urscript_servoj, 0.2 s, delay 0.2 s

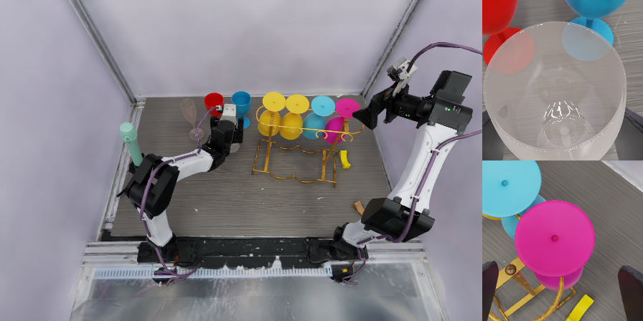R joints -30 85 108 -68 -59 -46, 339 -343 396, 73 58 -37, 64 -76 8, 87. L joints -35 104 61 21 -27 -9, 453 78 143, 93 -10 -35, -11 -99 -2, 70. Camera -162 11 973, 49 2 -87, -1 -100 -3
servoj([-0.5178, 1.4900, 1.8799, -1.1787, -1.0371, -0.7962]) # right
rq_move(1) # right
servoj([-0.6058, 1.8120, 1.0578, 0.3705, -0.4656, -0.1542]) # left
rq_move(51) # left

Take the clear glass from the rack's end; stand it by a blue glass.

servoj([-0.5347, 1.5182, 1.9148, -1.2592, -1.0722, -0.8915]) # right
rq_move(0) # right
servoj([-0.6021, 1.8915, 1.0917, 0.4882, -0.4680, -0.1269]) # left
rq_move(94) # left
